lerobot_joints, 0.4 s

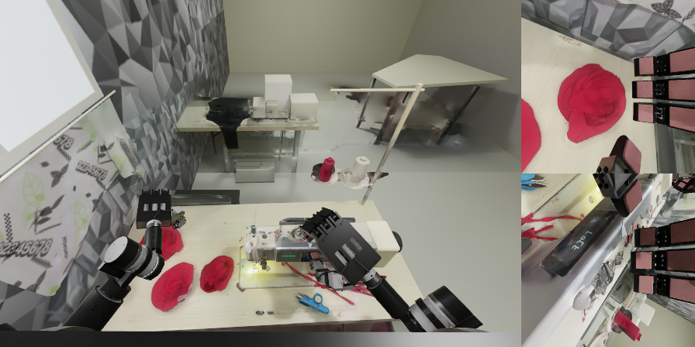R joints 99 -67 -116 -97 -15 -23 24, 456 -155 250, 14 93 -34, 98 -8 18, 38, tips -23 93 159, -30 130 158, -37 151 134, -34 171 109. L joints 60 77 123 86 46 -55 130, 624 392 143, 64 -44 -63, -44 -88 17, 42, tips -22 -99 157, -31 -139 156, -36 -161 132, -36 -179 105. Torso joints 14. Base. Camera 107 0 884, 73 1 -68, 0 -100 -1
{"right_j1.pos": 98.8, "right_j2.pos": -67.0, "right_j3.pos": -116.4, "right_j4.pos": -97.2, "right_j5.pos": -15.2, "right_j6.pos": -23.4, "right_j7.pos": 23.6, "right_grip.pos": 33, "right_thumb_x.pos": -23.0, "right_thumb_y.pos": 92.9, "right_thumb_z.pos": 158.9, "right_index_x.pos": -29.9, "right_index_y.pos": 130.1, "right_index_z.pos": 158.2, "right_middle_x.pos": -37.5, "right_middle_y.pos": 150.6, "right_middle_z.pos": 134.1, "right_ring_x.pos": -34.4, "right_ring_y.pos": 170.8, "right_ring_z.pos": 108.7, "left_j1.pos": 60.0, "left_j2.pos": 77.1, "left_j3.pos": 122.6, "left_j4.pos": 86.1, "left_j5.pos": 46.1, "left_j6.pos": -54.8, "left_j7.pos": 130.1, "left_grip.pos": 34, "left_thumb_x.pos": -21.9, "left_thumb_y.pos": -98.7, "left_thumb_z.pos": 157.0, "left_index_x.pos": -30.6, "left_index_y.pos": -139.5, "left_index_z.pos": 155.9, "left_middle_x.pos": -36.3, "left_middle_y.pos": -161.0, "left_middle_z.pos": 132.3, "left_ring_x.pos": -35.7, "left_ring_y.pos": -179.3, "left_ring_z.pos": 105.3, "t1.pos": 13.7, "forward.pos": 0.0, "left.pos": 0.0, "turn_left.pos": 0.0}

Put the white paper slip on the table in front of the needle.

{"right_j1.pos": 94.5, "right_j2.pos": -72.3, "right_j3.pos": -111.9, "right_j4.pos": -95.2, "right_j5.pos": -17.1, "right_j6.pos": -26.9, "right_j7.pos": 19.5, "right_grip.pos": 32, "right_thumb_x.pos": -23.3, "right_thumb_y.pos": 92.7, "right_thumb_z.pos": 159.1, "right_index_x.pos": -30.0, "right_index_y.pos": 130.1, "right_index_z.pos": 158.3, "right_middle_x.pos": -37.5, "right_middle_y.pos": 150.6, "right_middle_z.pos": 134.0, "right_ring_x.pos": -34.4, "right_ring_y.pos": 170.7, "right_ring_z.pos": 108.7, "left_j1.pos": 60.0, "left_j2.pos": 77.1, "left_j3.pos": 122.6, "left_j4.pos": 86.1, "left_j5.pos": 46.1, "left_j6.pos": -54.8, "left_j7.pos": 130.1, "left_grip.pos": 34, "left_thumb_x.pos": -21.9, "left_thumb_y.pos": -98.6, "left_thumb_z.pos": 157.1, "left_index_x.pos": -30.5, "left_index_y.pos": -139.6, "left_index_z.pos": 156.0, "left_middle_x.pos": -36.2, "left_middle_y.pos": -161.2, "left_middle_z.pos": 132.4, "left_ring_x.pos": -35.8, "left_ring_y.pos": -179.1, "left_ring_z.pos": 105.1, "t1.pos": 13.7, "forward.pos": 0.0, "left.pos": 0.0, "turn_left.pos": 0.0}
